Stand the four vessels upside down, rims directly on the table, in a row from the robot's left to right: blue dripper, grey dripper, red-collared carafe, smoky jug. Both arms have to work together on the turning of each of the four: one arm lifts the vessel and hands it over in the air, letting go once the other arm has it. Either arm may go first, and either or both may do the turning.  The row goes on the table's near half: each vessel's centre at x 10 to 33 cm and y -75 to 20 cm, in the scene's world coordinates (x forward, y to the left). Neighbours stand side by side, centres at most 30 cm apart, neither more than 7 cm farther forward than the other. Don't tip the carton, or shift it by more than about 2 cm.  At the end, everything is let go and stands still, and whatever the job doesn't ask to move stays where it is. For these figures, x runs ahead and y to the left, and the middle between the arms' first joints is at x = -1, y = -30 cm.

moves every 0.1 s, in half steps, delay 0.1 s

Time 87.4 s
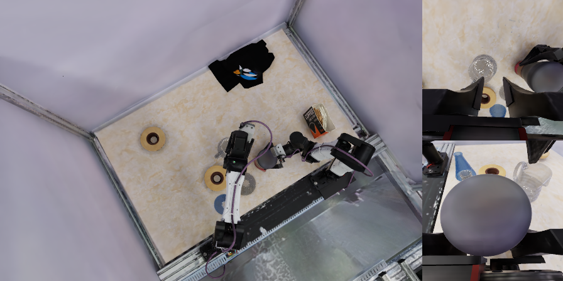C579 R557847291409522465463498593073 L528827303519581555595499469046

R504508498
R504508498
R504508498
R504508498
R504508498
R504508498
R504508498
R504508498
R504508498
R504506498499500497519 L501510503
R504508498499500497519 L501520505
R504506498499500497518 L502538508
R491490507 L503552511
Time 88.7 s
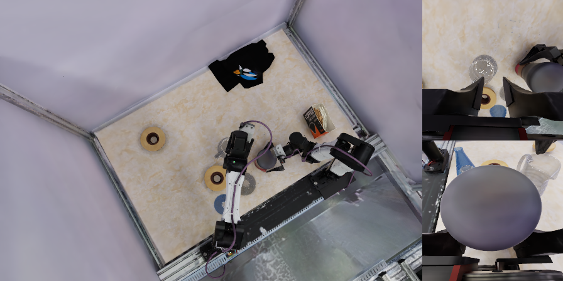C579 R559851289410525463463503593090 L528828303519581556595499469046

R489474514507502511500 L503560514
R494474517507502511500 L504562516
R508472521507502511500 L504552516
R521472524507500511500 L504540516
R539472524505498510500 L503530514
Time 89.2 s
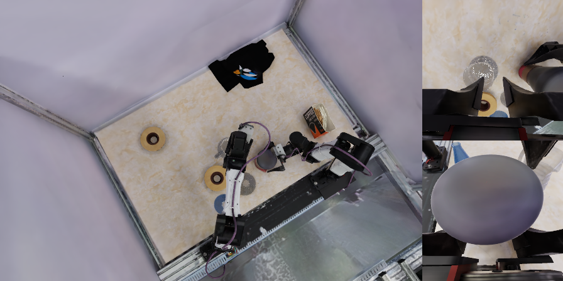C579 R561851291410526465465503594091 L528837304519581555595499469046

R552476522505494508500 L503526511
R555478517503494507500 L503524507
R553482509501492505500 L502524504
R544482496497492501500 L502522501
R537482492495494497500 L502520501
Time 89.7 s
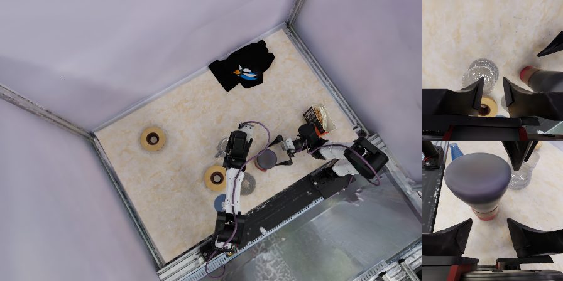C579 R570848297408525469468500595091 L529839306519580557595499469046

R528472491491498495500 L503518499496500500493
R523464497491502492500 L503518499496500500492
R516454505487508490500 L501518498496500500480
R512448507485514486500 L501516498496500500485
R510444506481522481500 L501512498497500501466
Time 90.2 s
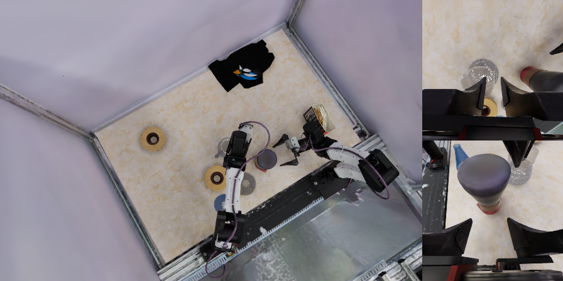C579 R575844297409528470470505595091 L529840306519581556595499469030

R509446508476532474500 L502508501498500499475
R507444509473538472500 L500502500500500500485
R502444508473542472500 L500502500500500500495
R500446507471546475495 L500496500500500500495
R498444508469548477495 L500490500500500500495
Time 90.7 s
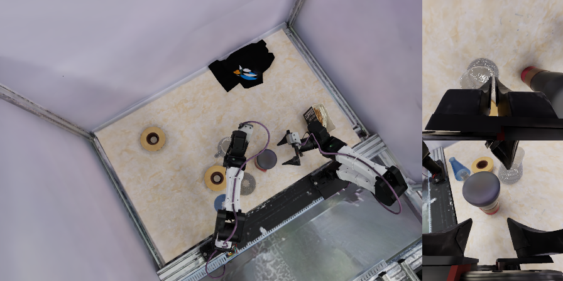C579 R576834297409537481487518598090 L529841306519581555595499469006

R494440510472552481493 L500474500
R487436513473554484500 L501458498
R485436514476554490495 L502428501500496493495
R485438517478554494500 L504400505500492484495
R487448518483548497500 L505390510504490481495
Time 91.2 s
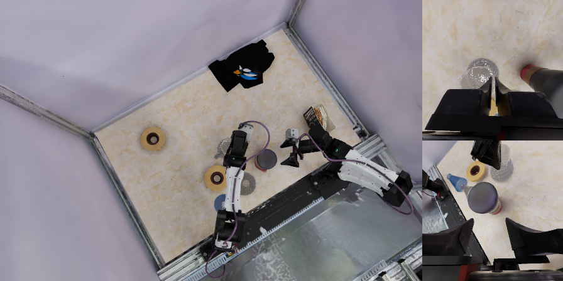C579 R576826296412547496513533593082 L528839305518583553595498470006

R484442519485548502500 L511382513507484469495
R477436519484552504500 L516380508503480460495
R474428517483556509493 L520378505500478449495
R468422518483558513493 L524370510502476443495
R469428521482562517492 L529372510501476440495
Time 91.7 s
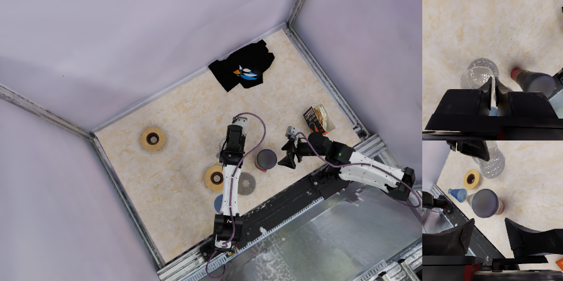C579 R573820294415552511536541584077 L528826308525581554597482483006

R470430522483564520500 L534378506499478439495
R468432523483564525495 L536384506496480437495
R467430524484564527500 L538388507494482436495
R466430526483564532495 L539394509493482435495
R463432527484564535500 L539404512490484436495
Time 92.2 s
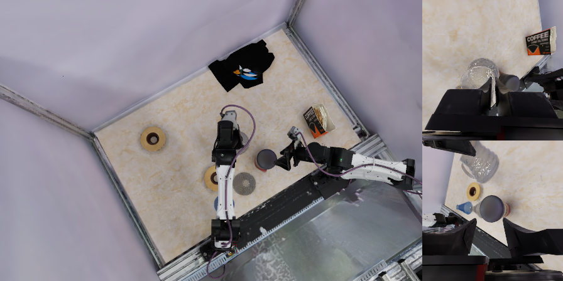C579 R570816292419552528556551566068 L530812311538572557588453500006

R461432526484562539494 L542414511488486434495
R458428526485562545500 L542418511486488433495
R457426525485562549495 L544422512486488433495
R458424524485560552500 L544420517486490433495
R460428525484560553495 L543424521489492433495
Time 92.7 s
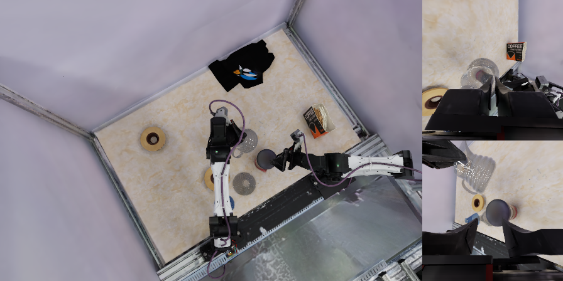C579 R566814290425548545566561545061 L533806314552565555568429519006

R462430524485558556500 L541426525489494433495
R465434523484556558494 L541432525489494433495
R468438523484556558500 L540440522486496433495
R473446521484554558500 L541452518482500433495
R478454522483552555500 L540462515479502434495
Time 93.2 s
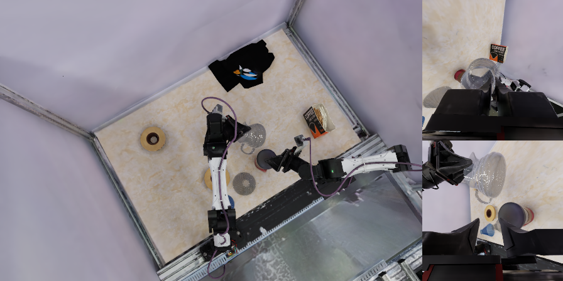C579 R560810289429537560560577523054 L538802319565553555540415535006

R483454520485548556500 L538468514476504434495
R488452521485546556500 L536468510475506436495
R492456521488536547500 L528458503486508450495
R494458517490534543500 L526452499487510455495
R496458519490532540500 L524450498488512458495
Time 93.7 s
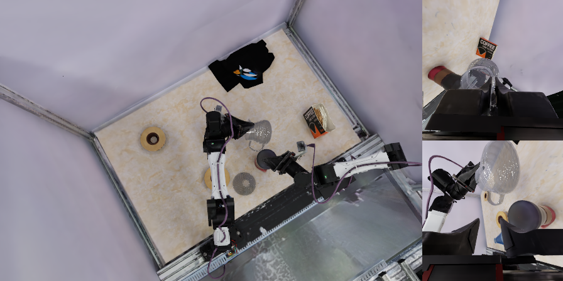C579 R556807289435527571544590505054 L542805324576540550511415551006

R496466514493526535500 L522452495492512463495
R499466513492524533500 L522456495489514463495
R499464513493524535500 L521458492487514464495
R500466512494524534500 L521454492487516464495
R501468510493522531500 L520452491487516467495
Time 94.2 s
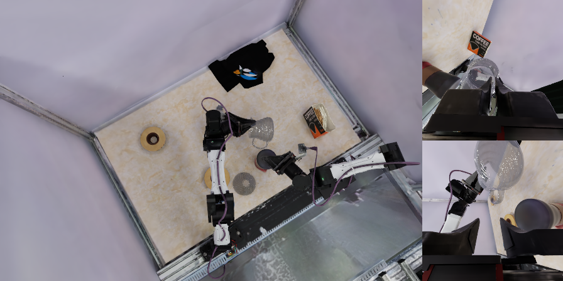C579 R555806289439522576533594499054 L543804327582533548499419558006

R503470511494520529500 L519450488490516470495
R504470512494520529500 L518446485492516474495
R503472511494518525500 L516444484499516478495
R505478510498514520500 L516446484503514483495
R507480509498512515500 L515448483505514487495
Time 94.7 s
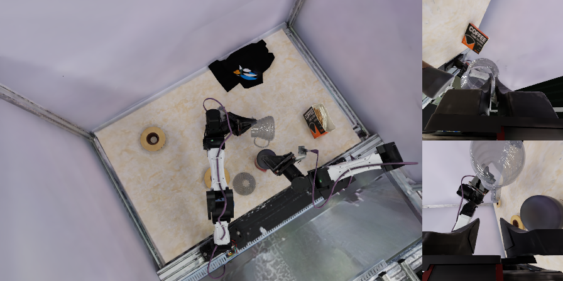C579 R554804289442519579524597494054 L544804328585528544491425565006

R507478509499510513500 L515452483505514487495
R507482509500510512500 L513454482504514489495
R505484508499508509500 L513454482506514490495
R504488505500506507500 L510458483505512491495
R502494501 L507462488507510492495
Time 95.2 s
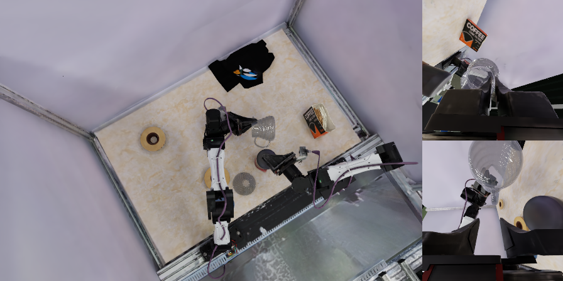C579 R554802290444516581519598493054 L545802327587526543490425566006

L505470491507506497495
L503480495505504499495
L501488498
L501492498
hold
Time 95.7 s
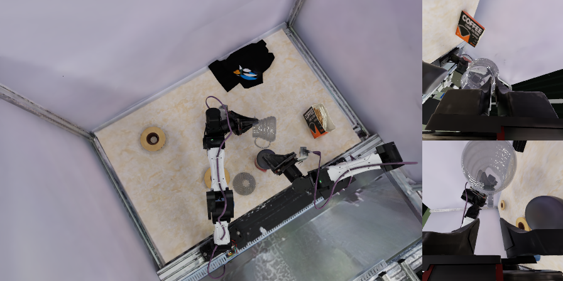C579 R554801290445515582516598493054 L545798326589522540490424564006

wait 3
R500502504
R500504512
R500504523
R499504532
R492502537
R486496531501494503500
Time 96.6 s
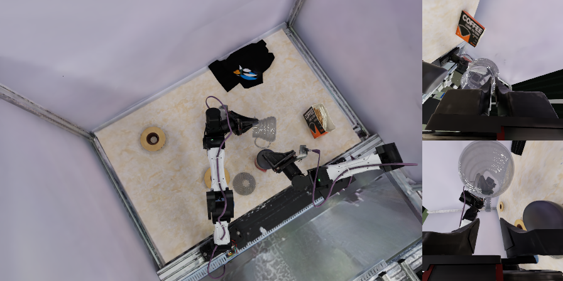C579 R555803294447516583518598493054 L545798326589522540490424565006

R482492522500492504500
R481494516501492503500
R481496512501492503500
R482500510502494501500
R483500509
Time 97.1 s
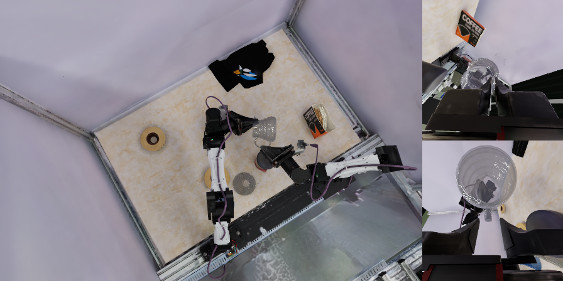C579 R553803298446515583517598493054 L545797326589522540490424564006

R485500510
R487498511
R489498510
R491496507
R492496502
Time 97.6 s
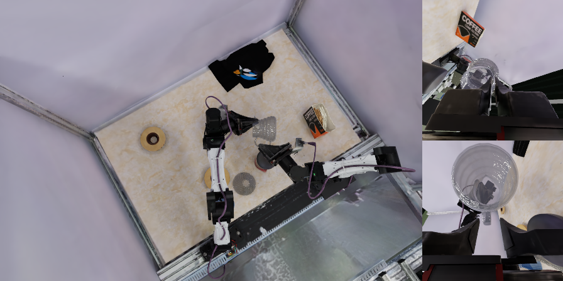C579 R551803300445515583517598494054 L545797326589522540490424564006

R493496500
R495496501
R495496501
R496496502
R497496501500498500460
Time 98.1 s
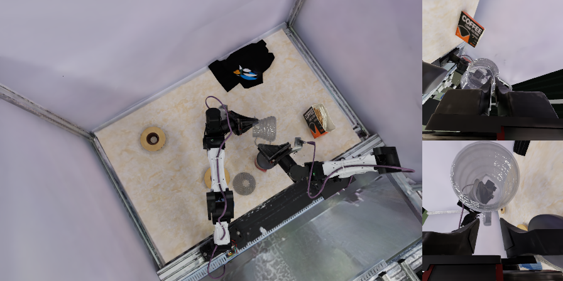C579 R550803300445514582517598494054 L545797326589522540490424564006

R498498499500498500460
R500498500500498500460
R500498500500500500484
R502500501499500497487
R502500501501500498487
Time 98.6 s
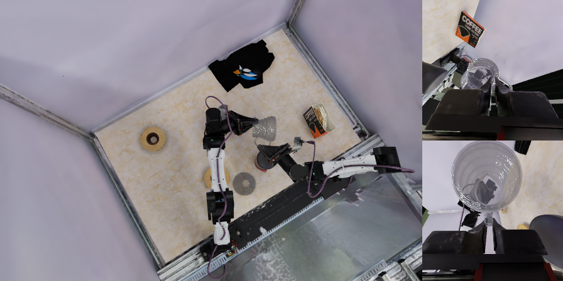C579 R550803300444514582516598494014 L545797326589522540490424564006

R502500501501500498487
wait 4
L500502500498500499540
L500502500498500499540
L500502500500500500535
R500490500499502506490
R509486501498502508490 L494502499
R520486502498502508490 L489502498
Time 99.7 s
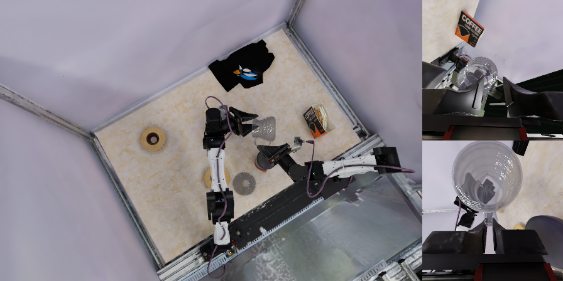C579 R550805300444516581521598495014 L545797326589522540489425565046

R540488503499500502490 L480504498
R555494502499500497490 L472504497
R562506502503498483490 L460506497
R560518501507494469490 L449508495
R558536497511492455490 L438512495
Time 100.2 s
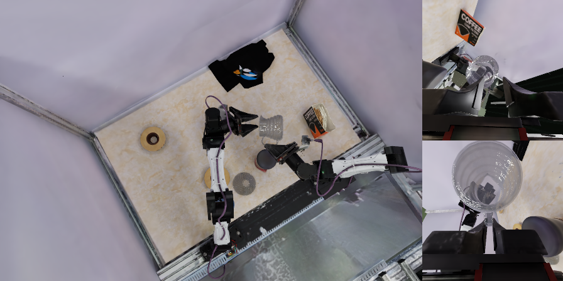C579 R558802301443516581521598496014 L544796325589521540490423563046

R557548495512488444490 L434518493
R557556495514488438490 L440520492495500501500
R557556495514486438490 L447524491492502502500
R557552495514486438490 L450526493490504501500
R557544495512486442490 L452532494488504500500
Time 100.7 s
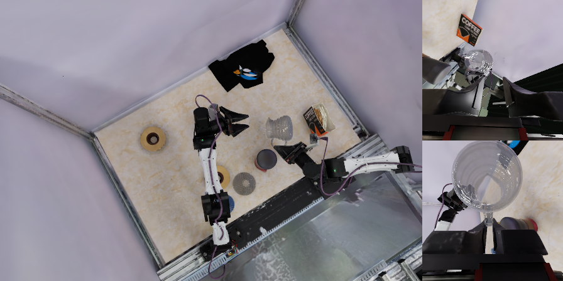C579 R569810301445528578550586505014 L534792325588521541491421560046

R557542495513488443490 L452544494487502499510
R557540495512488444490 L451556496480502498510
R556542496512486444490 L453558497480502498513
R554544495512486444490 L456552499481502496507
R550542495511484446490 L458550496484502495511
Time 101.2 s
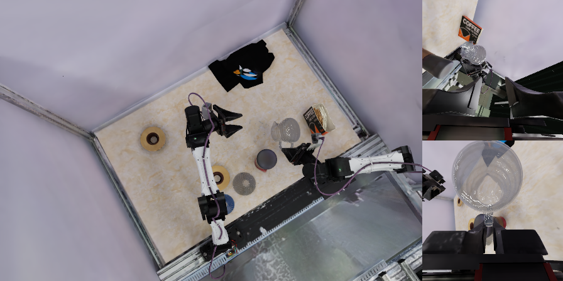C579 R581821300451544576579559516014 L527790324588523541493420559061

R547542496511486446490 L461548495483500494507
R543544495511484446490 L462546498485500493512
R540546496511484446490 L463546499485500493508
R537546497511484446490 L464544502485500493512
R534548497511484446490 L464544502485502493507
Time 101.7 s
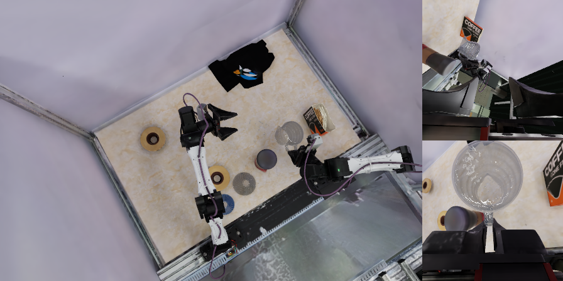C579 R589830299460556573592530527014 L522790323588523541493420559077

R531556500511484446490 L467546501484502492511
R526560499510484448490 L468546499485500491507
R520564502509488461490 L472548497483500490509
R514562504508494475490 L476546497485500491505
R506548506508498491490 L479546499485500491500
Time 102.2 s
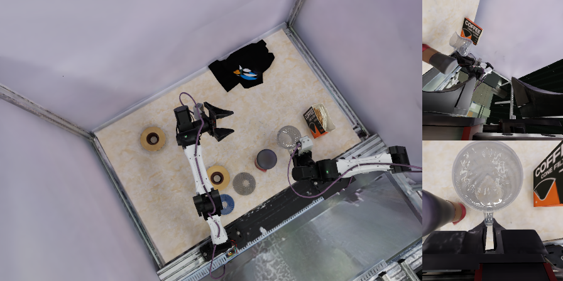C579 R594840298471564571593502536014 L519789323588523541493420559090

R494534506507500500490 L478546501485500491500
R490524505507502504490 L478546501485500491500
R490520505506502506490 L477546503484500492500
R491518507507504504490 L479546504485500493500
R493518508507504504490 L481544505486500492500
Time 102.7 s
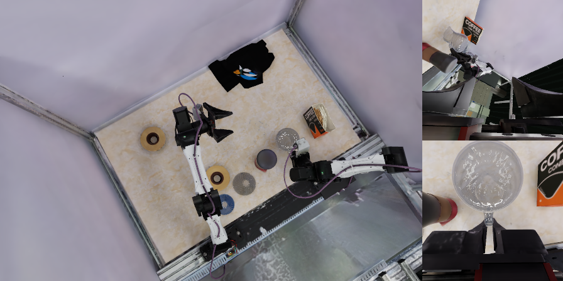C579 R594848298472565571592499538014 L518789322588523541493420559091

R495512509507504504490 L482546503485500491500
R496508507507504504490 L484546504485500491500
R498506508507504504490 L485544502485500493500
R499508509506504501490 L490532501489500496500
R500510507506504501490 L498510499
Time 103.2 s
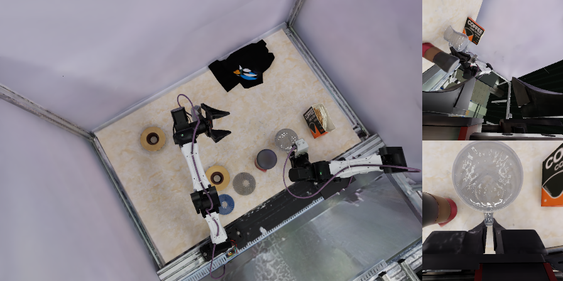C579 R593850298471565571592500538014 L516795323589523540491424564091

R502510508507504500490 L504492498
R505510508505504499490 L504488498
R508508507505504499490 L503488499
R508508507 L503488499
R508508507 L503490499
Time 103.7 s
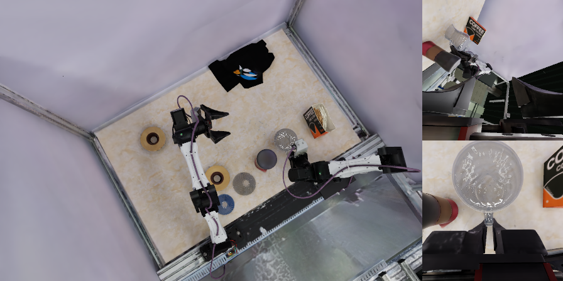C579 R593850298470564571592500538014 L516796323589522539490425566091

R509508505505504499490 L503492499
R509508505 L503496499
R510506503 L503494499
R510506503 L501496498
R509504501 L501496498
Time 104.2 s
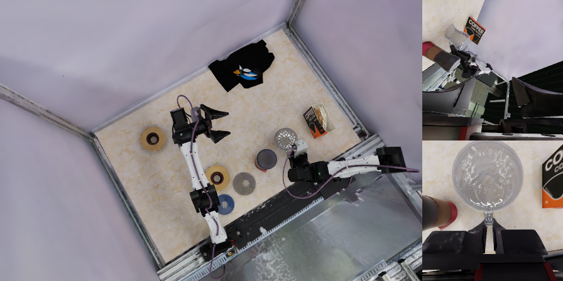C579 R593851299471562573593500537014 L516796323589522539490425565091

R507504500 L500496500
R508504498 L501496498
R508504498 L500496500
R507504497 L500496500
R507504497 L500496500
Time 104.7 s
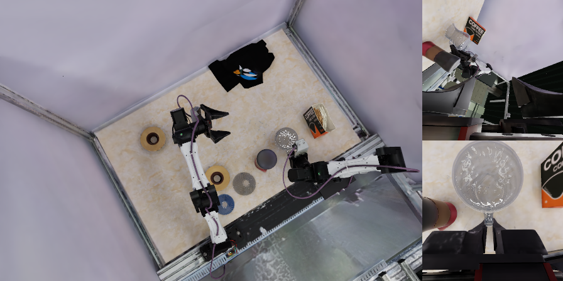C579 R593851299471561574593500536014 L516796323589522539490425565091

R505504499 L500496500
R505504499 L501496498
R504504498 L501496498
R504502498 L501496498
R504502498
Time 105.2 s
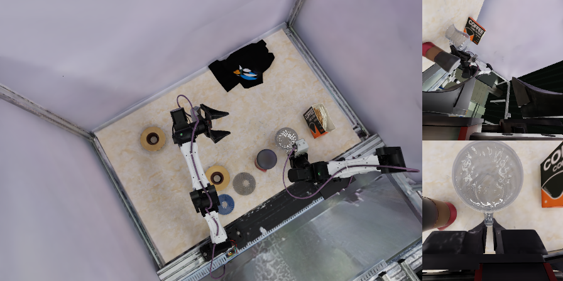C579 R593851299471561574593500536014 L516795323589522540490424564091

R504502498
R504502498
R504502498 L500506500
R503502499 L500506500
R503502499 L500506500
L500504500
hold
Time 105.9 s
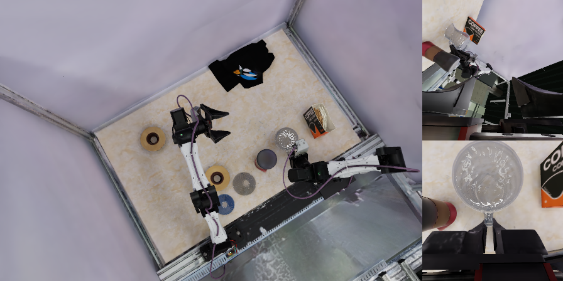C579 R593851299471561574593500536014 L516795323589522540490424564091

hold
hold
R499502497498498499539
R499502497498498499539
R498500499499500502534
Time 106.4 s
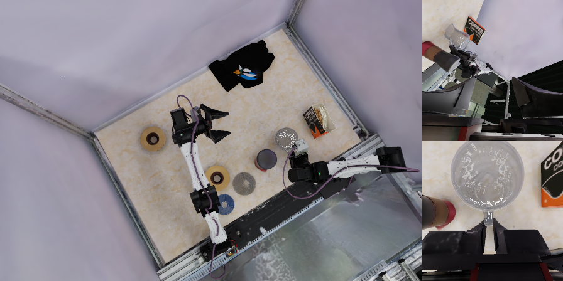C579 R595852298473563572593497537033 L516795323589522540490424564091

R481486505504502509500
R477478503504504512500
R479474499504504512500
R484466492504504512500
R487458487504504512500
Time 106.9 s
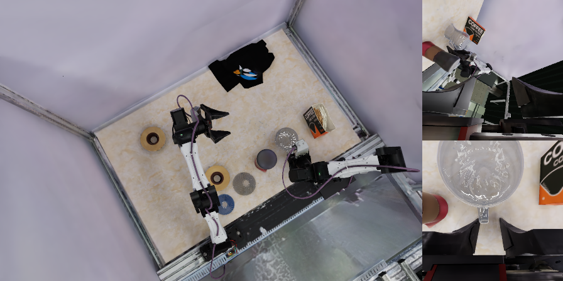C579 R596853297474566571592495538051 L516795323589522540490424564091

R492448481506504513500
R498440480506508513500
R504434481507508511500
R507432485508510510500
R510432492508512510500
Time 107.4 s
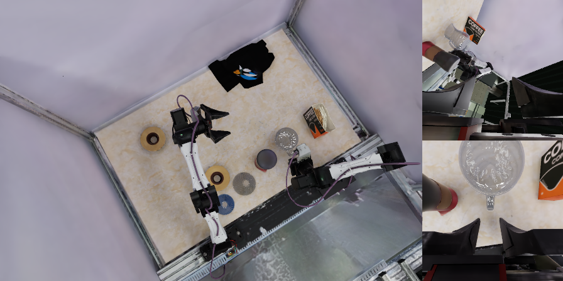C579 R596847291471567569591497541051 L516795323589522540490424564091

R509432496509512508500
R506434501509510508515
R505438503509508508515
R504446505510508506523
R503450507510506506514
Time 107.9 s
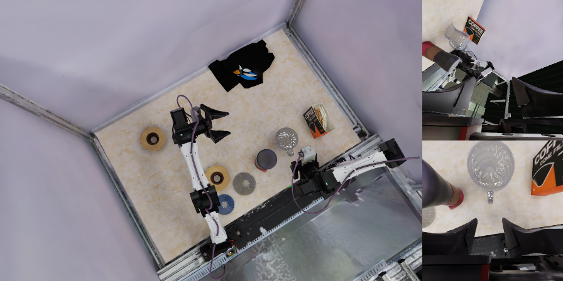C579 R598837287472567569592498539069 L516795323589522540490424564091

R499456506511506509522
R498462508511504509513
R495470509511504509509
R491474511509504508500
R487476511508504510500
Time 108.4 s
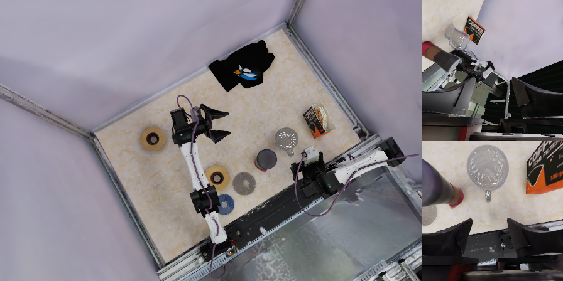C579 R600834286474566570593497538091 L516795323589522540490424564091

R485476510508502510500
R485478510508502510500
R485478510508502510500
R486482508508502510500
R491488507506502506500
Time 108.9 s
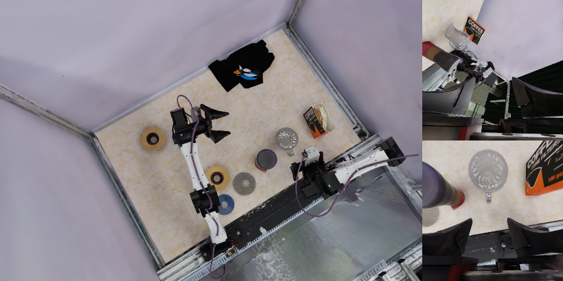C579 R599832287472564572593498537091 L516795323589522540490424564091

R497494505
hold
hold
hold
hold
